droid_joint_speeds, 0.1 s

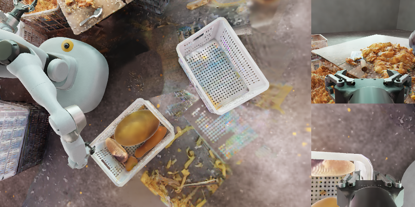R joints -158 34 -8 75 -88 -35 26, -439 -378 262, 0 23 -97, 48 86 20, 32. L joints 105 -79 -33 -128 -9 14 4, 416 201 438, 95 -15 -28, -15 -99 0, 102. Camera -41 -905 1438, -1 14 -99, 26 -96 -14

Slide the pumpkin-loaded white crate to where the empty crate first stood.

[0.05, 0.10, -0.01, -0.38, 0.00, -0.07, 0.14, 0.70, 0.00, 0.00, 0.00, 0.00, 0.00, 0.00, 0.00, 0.00]
